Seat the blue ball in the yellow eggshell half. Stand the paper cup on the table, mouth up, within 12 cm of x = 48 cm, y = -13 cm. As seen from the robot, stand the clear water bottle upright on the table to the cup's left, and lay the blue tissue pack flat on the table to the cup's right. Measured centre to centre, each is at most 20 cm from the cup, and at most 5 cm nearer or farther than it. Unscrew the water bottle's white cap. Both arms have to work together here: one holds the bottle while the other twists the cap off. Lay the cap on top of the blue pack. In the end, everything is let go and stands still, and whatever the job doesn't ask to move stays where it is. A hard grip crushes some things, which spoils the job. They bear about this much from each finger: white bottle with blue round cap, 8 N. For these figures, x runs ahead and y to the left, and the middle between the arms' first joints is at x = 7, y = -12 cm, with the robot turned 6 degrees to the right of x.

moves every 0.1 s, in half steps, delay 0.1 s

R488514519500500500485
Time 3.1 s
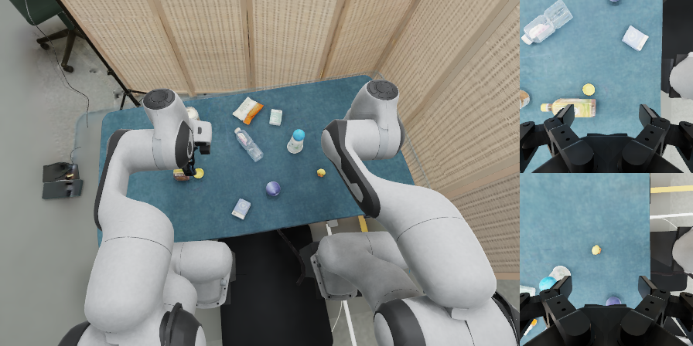C569 R567706344500600500506500400085e574620228 L444705336500600498505498400085e451620219

R476528538500500500485
R457546566500500500488
R450550580
R447550585
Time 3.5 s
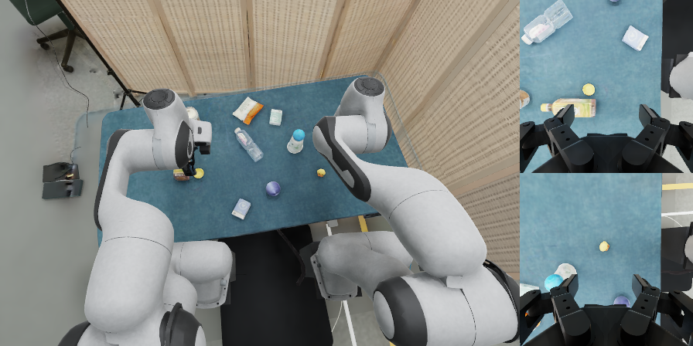C569 R561713353500600501506501400070e573616239 L444705336500600498505498400085e451620219

R448550583
R447550585
R445550585
R450554583
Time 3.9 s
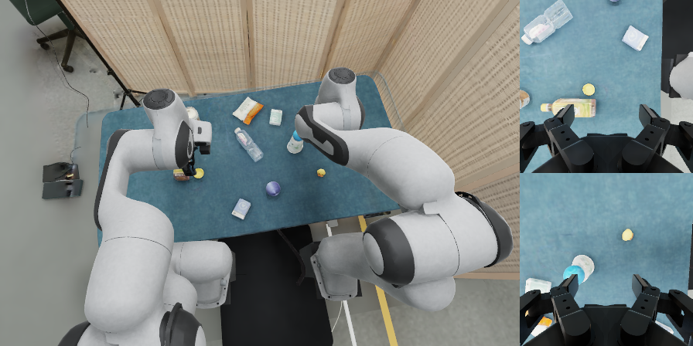C569 R550724371500600501506501400070e570612264 L444705336500600498505498400085e451620219

R452558580
R462560565
R467558553
R483546528
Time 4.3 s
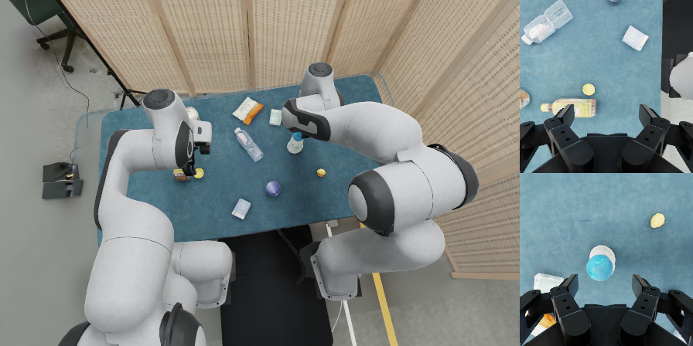C569 R541737386500600500506500400070e567615285 L444705336500600498505498400085e451620219

R493540511
R502520500
R502506500
R502496502
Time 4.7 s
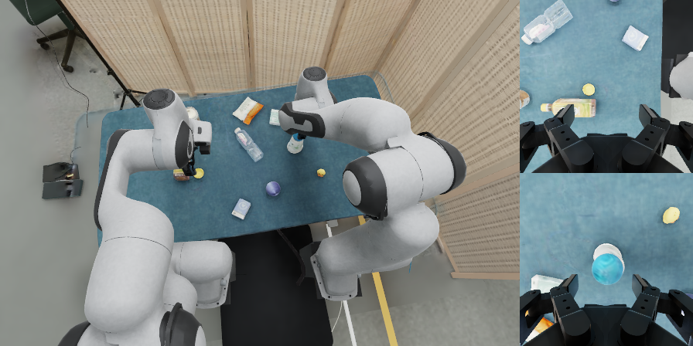C569 R539743388500600500506500400070e566618292 L444705336500600498505498400085e451620219

hold
hold
hold
R504512496
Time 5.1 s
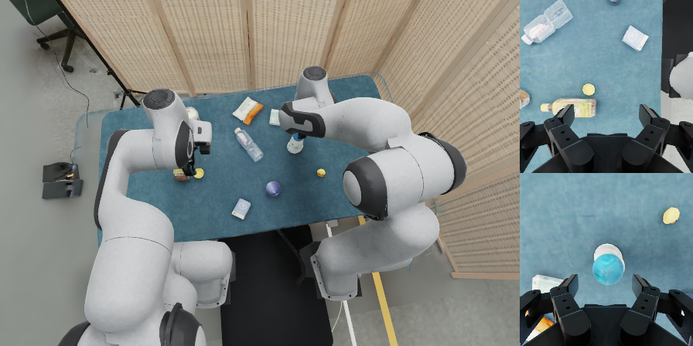C569 R539743388500600501506501400070e566618292 L444705336500600498505498400085e451620219

R509524491
R507534493
R502530500
R498522504
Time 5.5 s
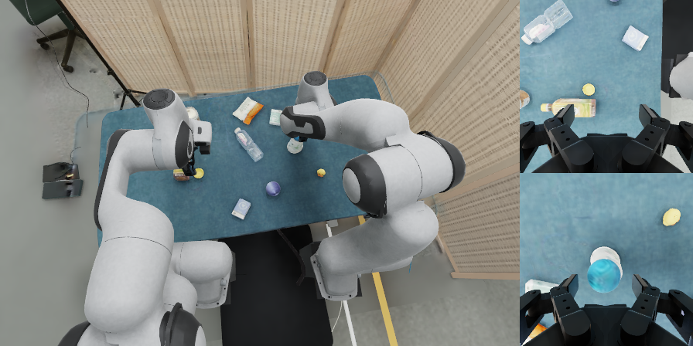C569 R540748387500600500506500400070e566618293 L444705336500600498505498400085e451620219

R498516502
R500514502
R500514502
R500516502
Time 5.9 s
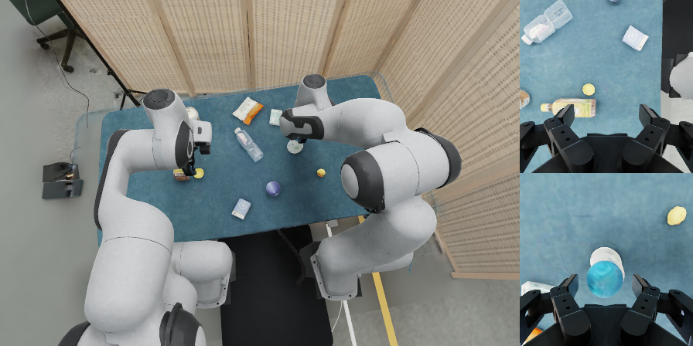C569 R540751387500600500506500400070e566619296 L444705336500600498505498400085e451620219

R498516500
R498512500
R500506500
hold
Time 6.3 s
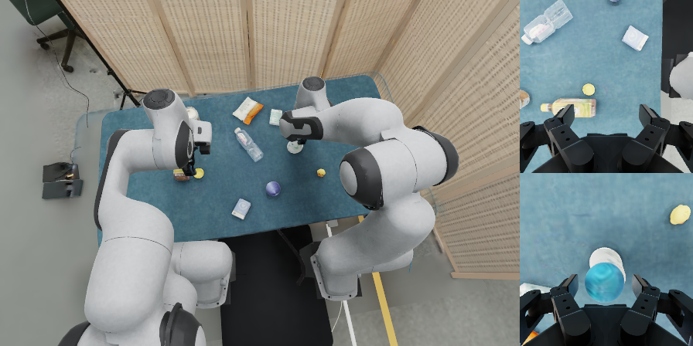C569 R540753387500600500506500400070e566620297 L444705336500600498505498400085e451620219

hold
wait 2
R498502500500500500475 L474500495
R500502500498500500475 L447500491
R500500502500500500479 L411500483
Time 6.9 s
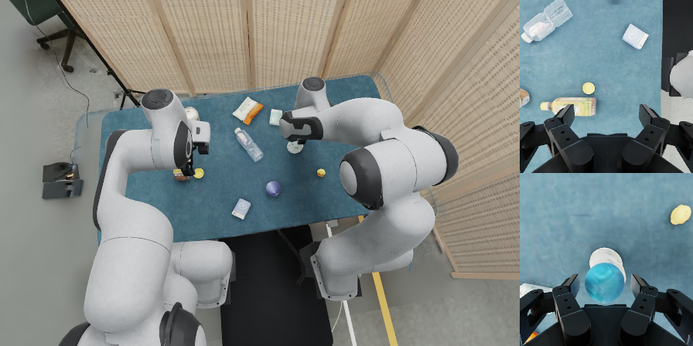C569 R540754387500600500506500400062e566620297 L441705336500600498506498400085e451620219

R500498502500500500488 L397500482
R498480500 L391500481
R498464498 L391500483
R484454494 L391500485502500500500
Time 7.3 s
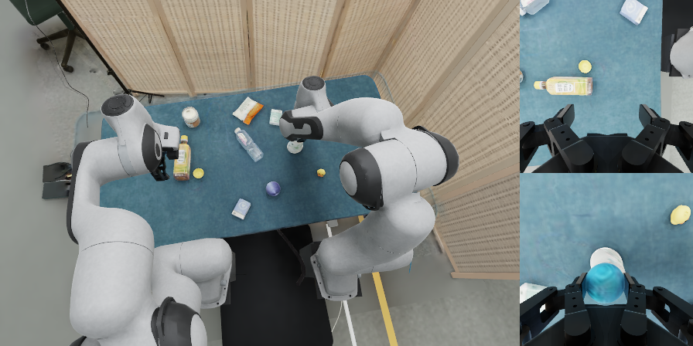C569 R540752387500600500506500400045e566619296 L419705332500600498506498400085e451620219

R469460487 L389502485
R434468477 L389502483
R414468472 L389500483
R397472466 L389500485
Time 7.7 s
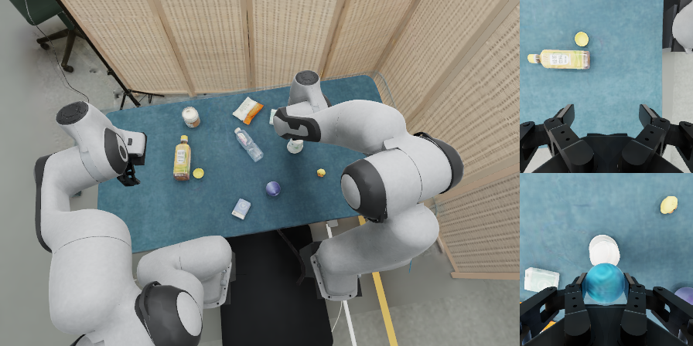C569 R531744384500600501506501400045e564617291 L396705328500600499506499400085e450618223

R397478464 L391500485
R397486466 L411502489
R395488466 L428500493502502500500
R395494468 L466500497
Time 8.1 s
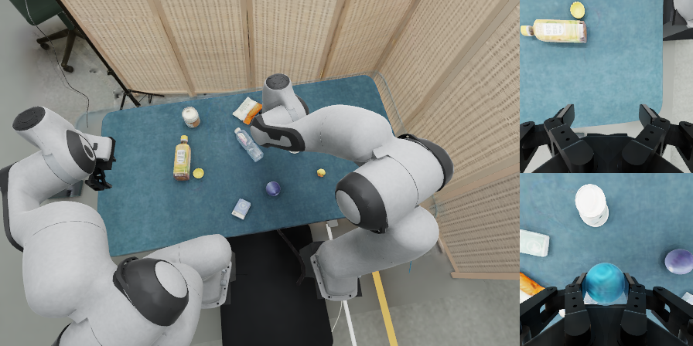C569 R508739377500600500506500400045e560617288 L375705324500600500506500400085e446616231

R395496468 L490500499
R394498470 L504502502
R392498469
R392500469
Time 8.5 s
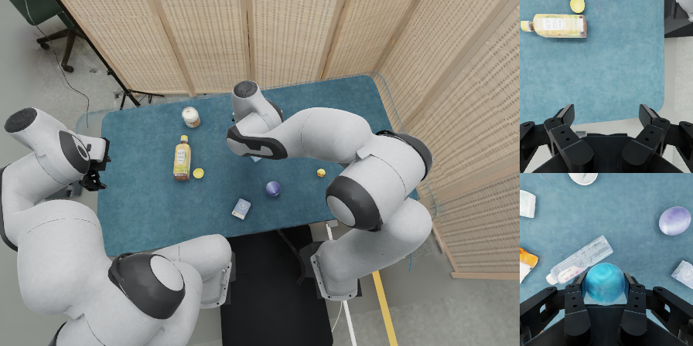C569 R485738369500600500506500400045e554619291 L372705324500600500505500400085e445615232

R395502468
R395504468
R395508468
R392512469
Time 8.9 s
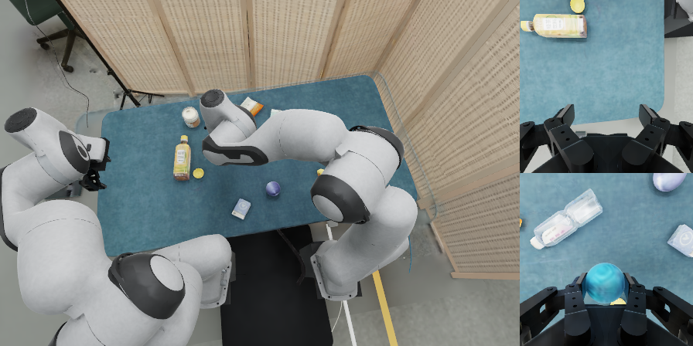C569 R462739361500600500506500400045e546624296 L372705324500600500505500400085e445615232

R394514470
R394518472
R396522472
R414530477
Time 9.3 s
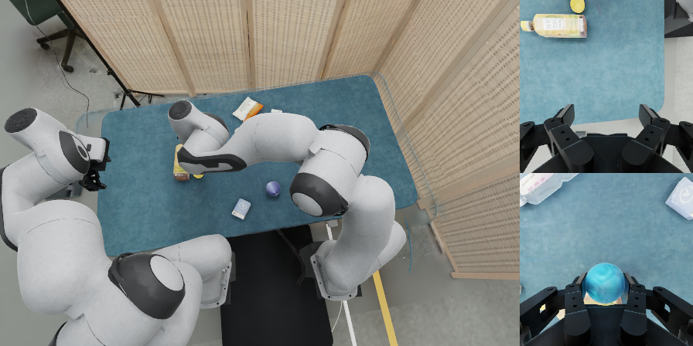C569 R440743354500600500506500400045e536632301 L372705324500600500505500400085e445615232

R433536483
R466536495
R486536501
R500518504
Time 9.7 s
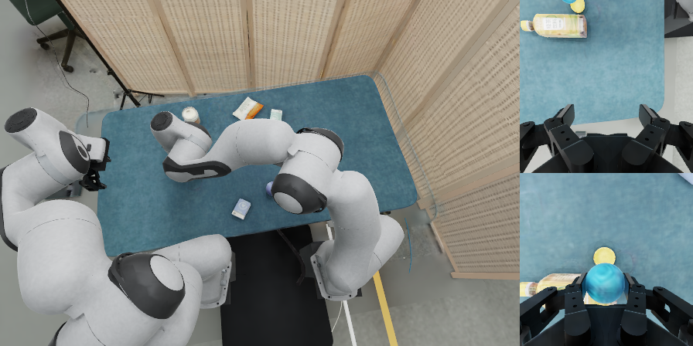C569 R428751350500600500506500400045e527640304 L372705324500600500505500400085e445615232

R500504502
R500494500
R500496500
hold
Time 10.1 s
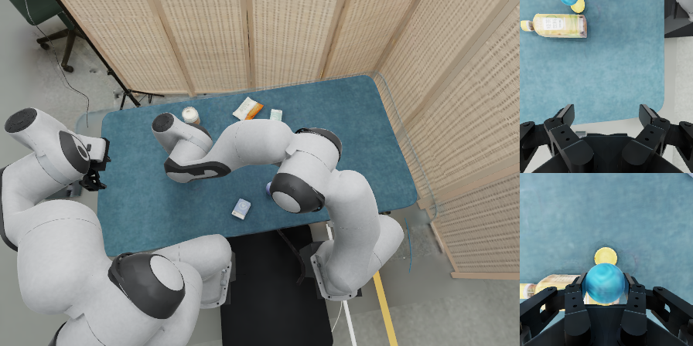C569 R428752351500600500506500400045e526641304 L372705324500600500505500400085e445615232

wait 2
R506522499
R512546499
R512560501
R506550503
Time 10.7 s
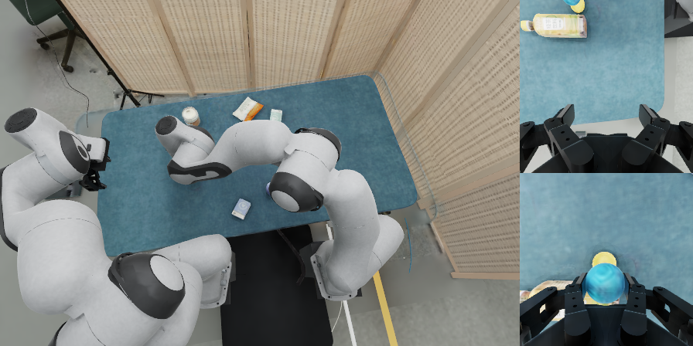C569 R430758350501600500506500400045e526642305 L372705324500600500505500400085e445615232

R502534502
R500526500
R500524500
R500514502
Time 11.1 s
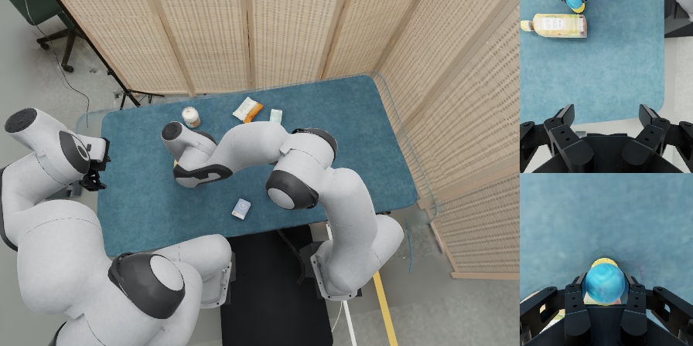C569 R430766351500600500506500400045e524645307 L372705324500600500505500400085e445615232

R500510502
R500514502
R498518500
R498518502
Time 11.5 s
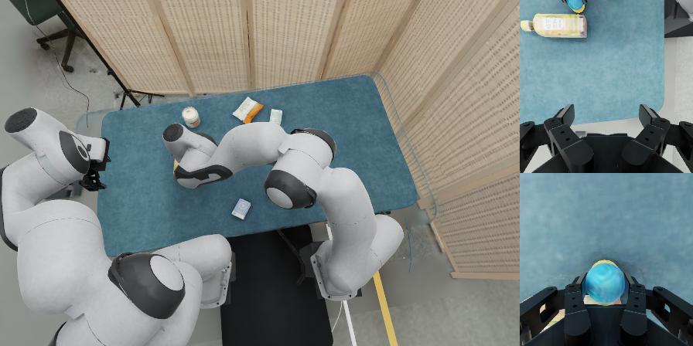C569 R431768351500600500506500400045e524646307 L372705324500600500505500400085e445615232

R498514502
R498510502
R498506502
hold
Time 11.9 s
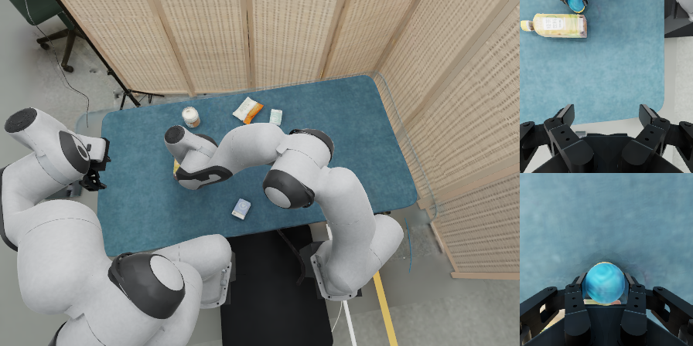C569 R431771351500600500506500400045e523647308 L372705324500600500505500400085e445615232

hold
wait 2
R498500500500500500516
R500500500500500500516
R500500500500500500513
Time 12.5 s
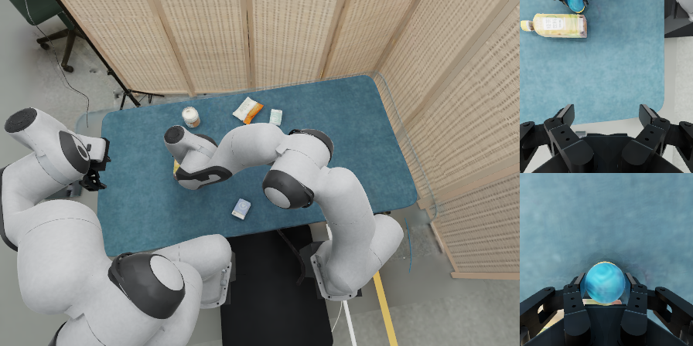C569 R430771351500600500506500400053e523647308 L372705324500600500505500400085e445615232

R500500500500500500505
R500480500
R500462500
R506446501498500496511
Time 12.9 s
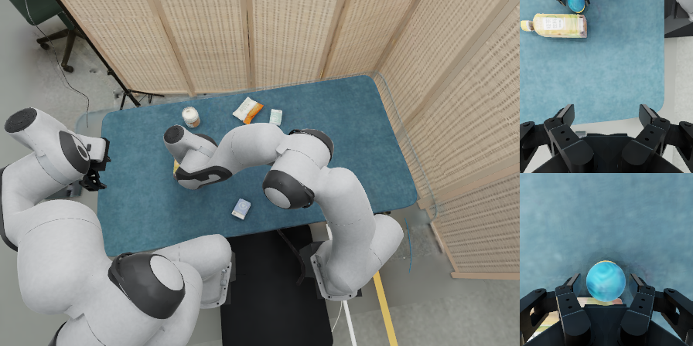C569 R430769351500600501506501400062e523647307 L372705324500600500505500400085e445615232

R510446499499500494511
R531456511497502488507
R552460519498502482500
R579462534499504474500
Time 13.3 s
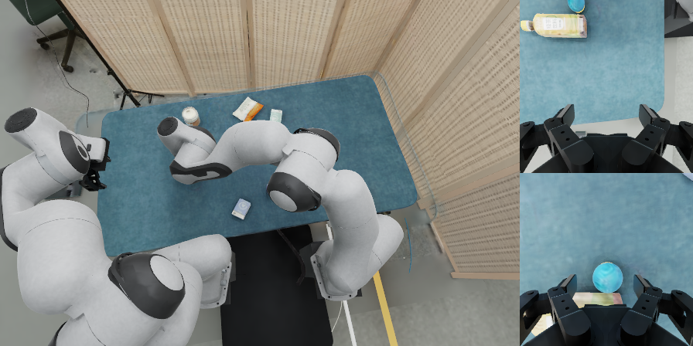C569 R435759353507600500505500400073e526642305 L372705324500600500505500400085e445615232

R590462541499504472500
R600470544499504470500
R600474544499504472500
R600480542499502472500
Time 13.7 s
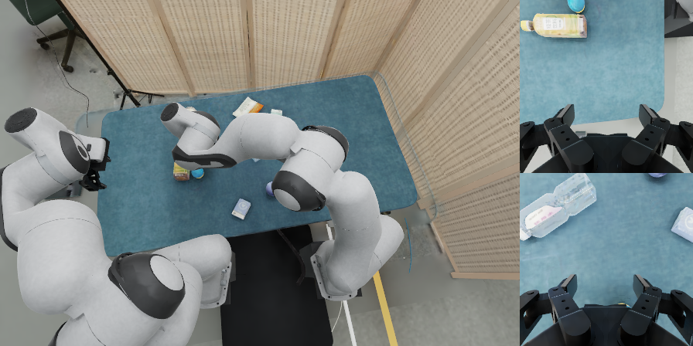C569 R455752362528596499501499400072e528639305 L372705324500600500505500400085e445615232

R599480540499502472500
R600482542499504470500
R600484542499504470500
R600488542499504470500
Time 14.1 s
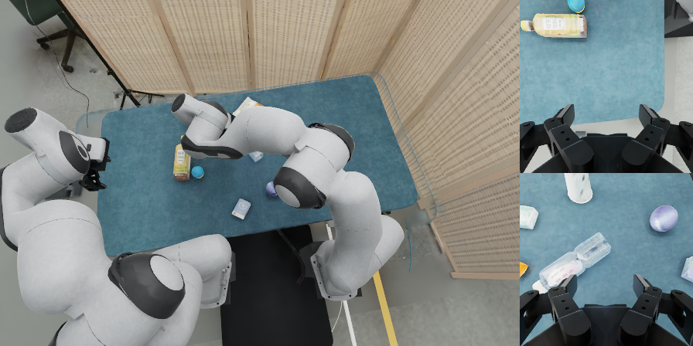C569 R477748371549587498498498400072e530639306 L372705324500600500505500400085e445615232

R600492542499504472500
R601494540499502472500
R601494540499502472500
R601496538499504470500
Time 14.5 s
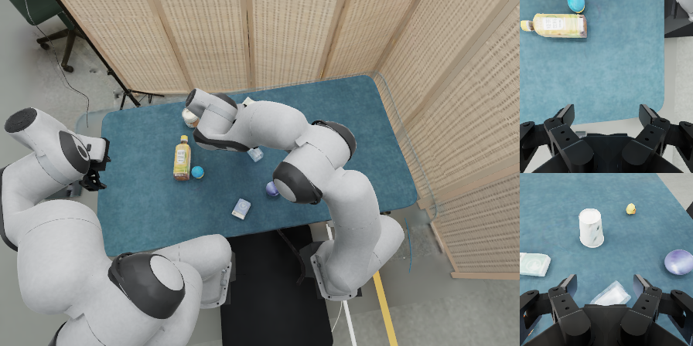C569 R499746380567574496495499400072e531641309 L372705324500600500505500400085e445615232

R603500538497504470500
R597506534497504472500
R594512527499504474500
R567516513500502484500
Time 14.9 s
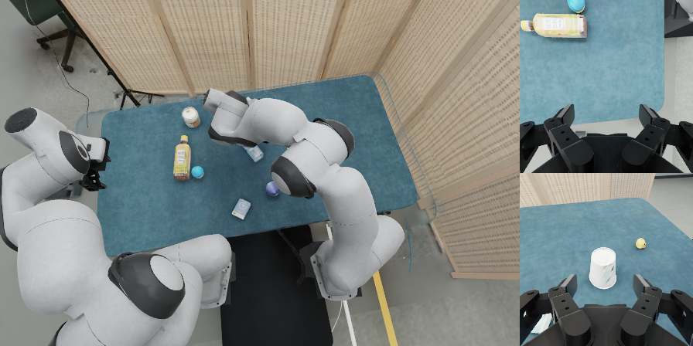C569 R521746388581558493491500400072e531645313 L372705324500600500505500400085e445615232

R546518501499500492500
R518508496
R504500496
hold
